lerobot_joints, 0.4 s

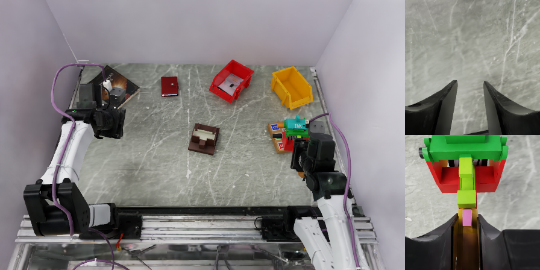R joints 2 33 37 -42 8 1, 206 -321 153, 77 -11 -63, -8 -99 7, 24. L joints 4 73 60 -45 9 15, 297 303 150, 54 -14 -83, -24 -97 0, 37. Camera -200 28 953, 52 -3 -85, 0 -100 3
{"right_j1.pos": 2.1, "right_j2.pos": 33.5, "right_j3.pos": 36.6, "right_j4.pos": -42.4, "right_j5.pos": 7.9, "right_j6.pos": 0.9, "right_grip.pos": 26, "left_j1.pos": 3.7, "left_j2.pos": 72.7, "left_j3.pos": 60.3, "left_j4.pos": -45.0, "left_j5.pos": 9.4, "left_j6.pos": 15.1, "left_grip.pos": 41}

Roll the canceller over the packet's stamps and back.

{"right_j1.pos": -29.4, "right_j2.pos": 35.7, "right_j3.pos": 35.3, "right_j4.pos": -43.6, "right_j5.pos": -30.0, "right_j6.pos": -26.5, "right_grip.pos": 0, "left_j1.pos": 3.7, "left_j2.pos": 72.7, "left_j3.pos": 60.3, "left_j4.pos": -45.0, "left_j5.pos": 9.4, "left_j6.pos": 15.1, "left_grip.pos": 42}
